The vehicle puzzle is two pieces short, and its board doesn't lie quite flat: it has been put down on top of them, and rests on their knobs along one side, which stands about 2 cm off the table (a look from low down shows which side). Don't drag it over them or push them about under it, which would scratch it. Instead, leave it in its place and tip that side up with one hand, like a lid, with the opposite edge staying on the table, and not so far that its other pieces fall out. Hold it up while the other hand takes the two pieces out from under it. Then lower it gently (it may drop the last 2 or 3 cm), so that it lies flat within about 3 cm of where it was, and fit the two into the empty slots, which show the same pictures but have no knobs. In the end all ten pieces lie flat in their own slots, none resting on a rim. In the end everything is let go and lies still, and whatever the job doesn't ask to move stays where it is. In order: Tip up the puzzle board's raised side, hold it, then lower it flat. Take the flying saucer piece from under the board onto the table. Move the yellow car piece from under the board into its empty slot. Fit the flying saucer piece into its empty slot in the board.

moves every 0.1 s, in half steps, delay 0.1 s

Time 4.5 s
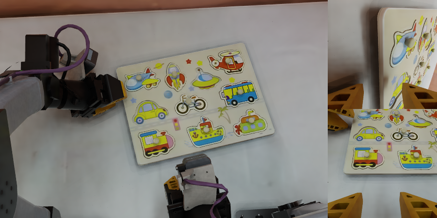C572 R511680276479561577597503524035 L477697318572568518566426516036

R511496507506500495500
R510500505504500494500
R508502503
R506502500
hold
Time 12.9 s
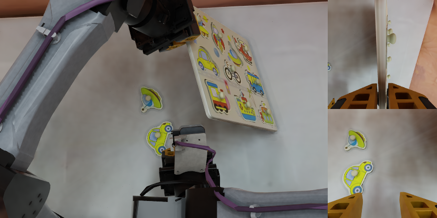C572 R511686291497564576600496507035 L511645326552584513582446518007

R423506578487510511500 L502500496
R421504580489510513500 L502500496
R425506582489510513500 L502498496
R431506581489510511500 L502498496
R443500560493506509500 L502498496
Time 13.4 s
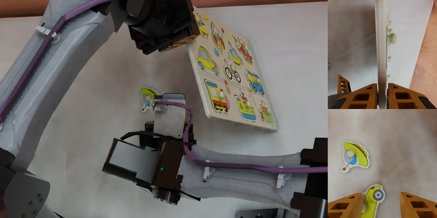C572 R505691303506571570600495496035 L511645326552584513582446518007

R450498552493504509500 L502498496
R456498547495504510500 L502498496
R456498549495506508500 L502498496
R462498547495506508500 L502498496
R467496541498504506500 L502498496
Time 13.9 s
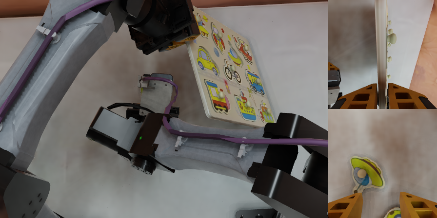C572 R499694313510575566599496489035 L511645326552584513582446518007

R471498534498502506500 L502498496
R476502528 L502498496
R476504526500502506500 L502498498
R476504524
R474502526500502506500
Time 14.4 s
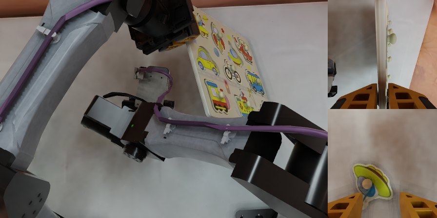C572 R497697316513577563599495486035 L511645326552584513582446518007

R476498526501502508500
R476492526501502508500
R478490522503500508500
R476488520503500508500
R478488518503500508500
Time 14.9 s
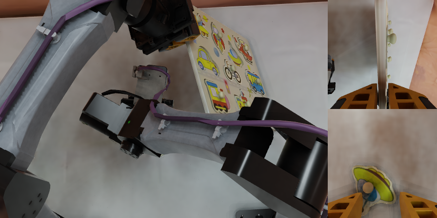C572 R497699318514577562599495485035 L511645326552584513582446518007

R478488518503500508500
R478488518503500508500
R481490516503500508500
R487494511
R494498505
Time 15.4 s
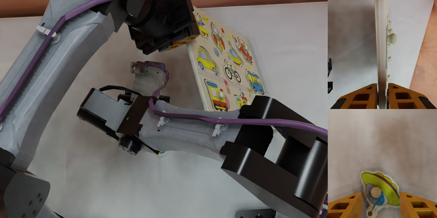C572 R495697319511577563599498484035 L511645326552584513582446518007

hold
hold
hold
hold
hold
